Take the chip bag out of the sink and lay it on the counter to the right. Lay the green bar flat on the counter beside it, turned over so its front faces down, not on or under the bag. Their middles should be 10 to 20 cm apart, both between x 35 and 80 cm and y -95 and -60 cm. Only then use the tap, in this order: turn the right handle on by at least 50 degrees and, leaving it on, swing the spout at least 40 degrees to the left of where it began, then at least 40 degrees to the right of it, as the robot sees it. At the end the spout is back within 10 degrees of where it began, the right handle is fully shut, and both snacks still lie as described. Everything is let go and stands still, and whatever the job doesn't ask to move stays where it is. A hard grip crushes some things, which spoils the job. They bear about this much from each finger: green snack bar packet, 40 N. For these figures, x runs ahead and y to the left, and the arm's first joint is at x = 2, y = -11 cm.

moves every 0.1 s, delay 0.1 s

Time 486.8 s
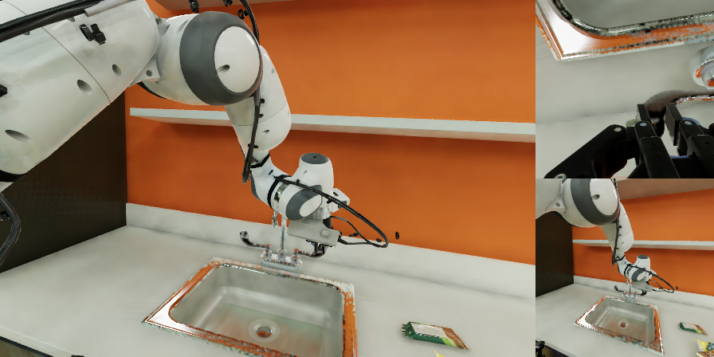C510 R550589448522587544410500544026e471476345

R467432439501500500540
R461429439500499500540
R457433439499498500538
R458448445498497500529
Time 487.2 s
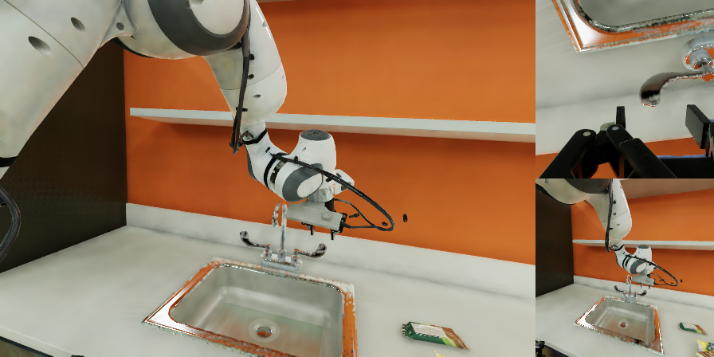C510 R547572439523586546411499546063e466464335

R463462452497497500519
R471479462497498500510
R477492470498498500500
R482499477
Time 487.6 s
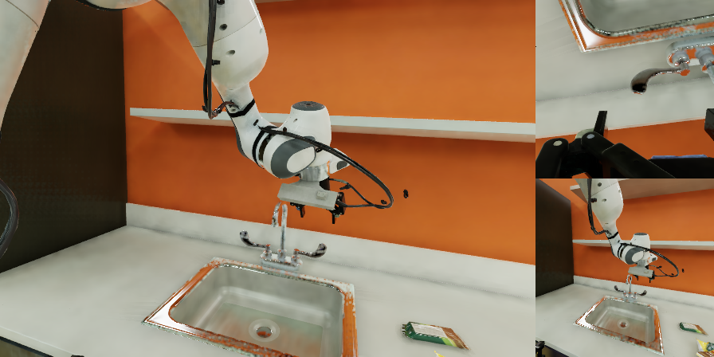C510 R541560431523586546411500546087e457454327

R485501480
R488500482
R489498483
R490498484
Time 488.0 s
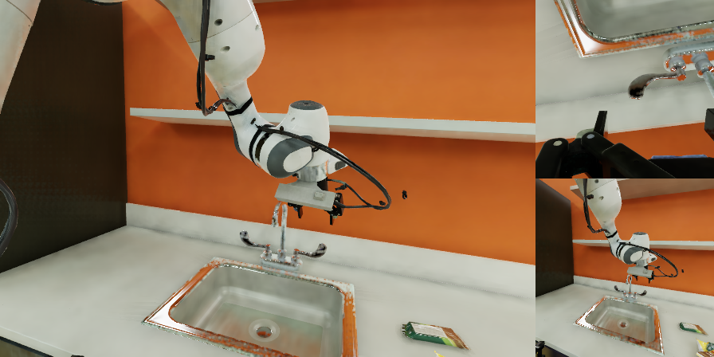C510 R539560429522586546411499545087e456452326

R491500487
R492502492
R495504496
R499503500
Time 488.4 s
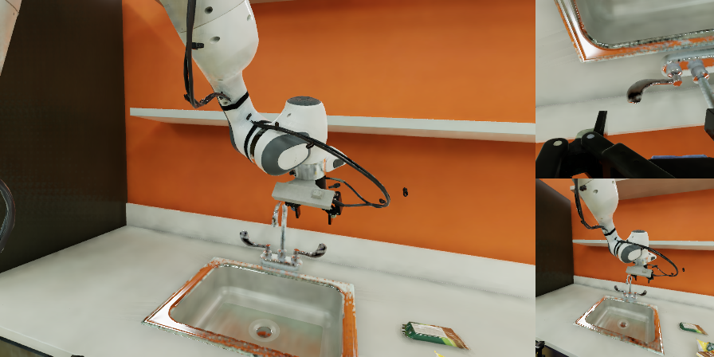C510 R537559426522586545410500544087e454450324

R502502502
R504501503
R504501503
R503501503
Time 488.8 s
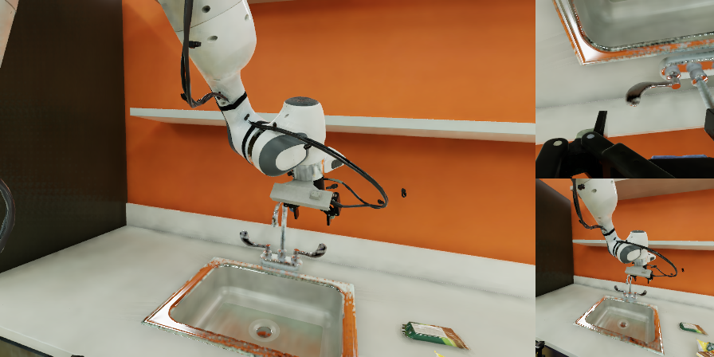C510 R536560425522586545410500544087e453450323

R503501503
R503502503
R503502503
R503502503
R502501503
R502501503
R502500503
R502500502
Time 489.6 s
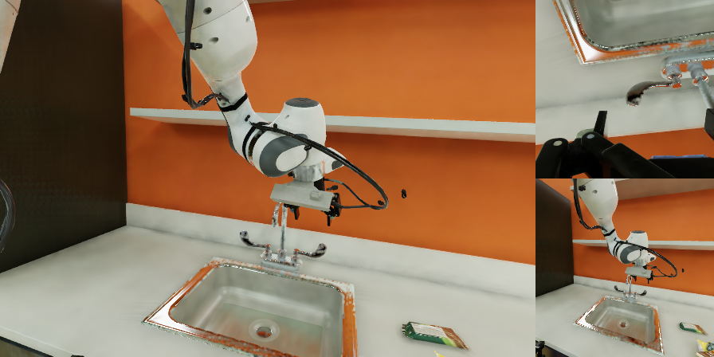C510 R537560425522586545410500544087e453450324

hold
hold
hold
hold
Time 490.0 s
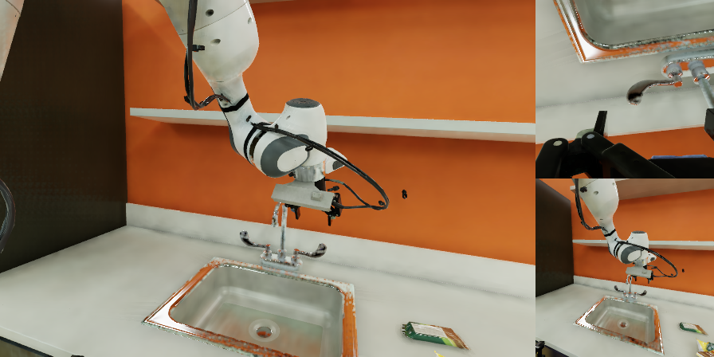C510 R537560426523586545410500544087e454451324

hold
hold
hold
hold
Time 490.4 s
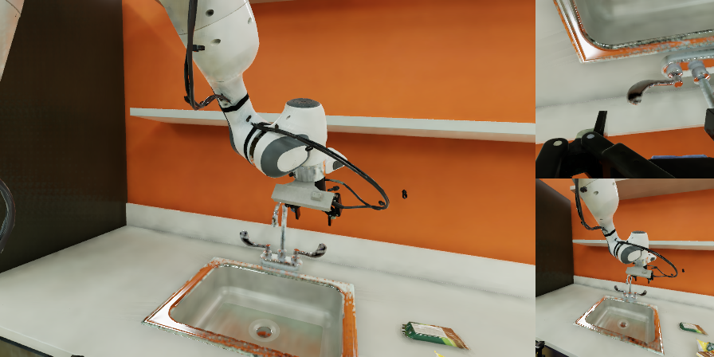C510 R537560426523586545410500544087e454451324

hold
hold
hold
hold
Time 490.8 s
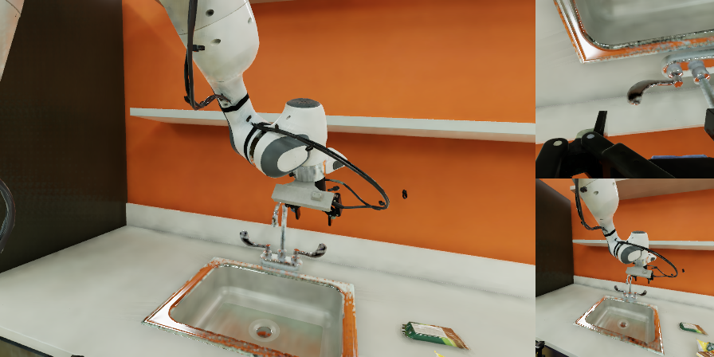C510 R537560426523586545410500544087e454451324

hold
hold
hold
hold
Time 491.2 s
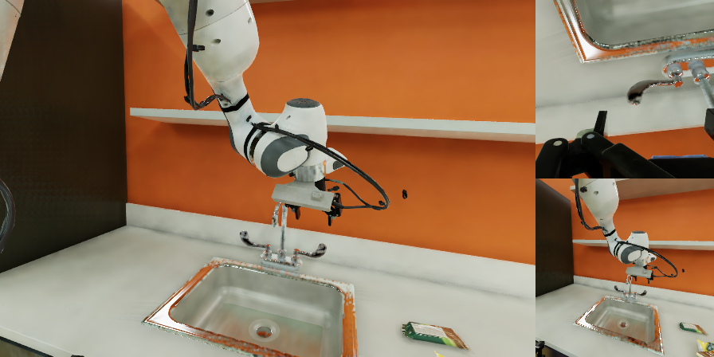C510 R537560426523586545410500544087e454451324

done
